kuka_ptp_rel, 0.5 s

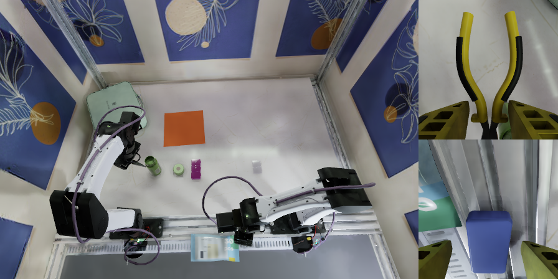R joints 95 81 41 -51 0 18, -15 -103 16, 0 -1 -100, 98 -21 0, 64. L joints -7 75 62 -71 -21 -73, 235 339 138, 14 35 -93, 93 -38 -1, 36. Camera -161 -7 925, 51 2 -86, -2 -100 -4

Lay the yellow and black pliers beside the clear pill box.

R: GRIP(65.3)
L: PTP_REL {A1 -13.01, A2 7.88, A3 6.58, A4 0.65, A5 -0.16, A6 -2.03}
L: GRIP(0.0)
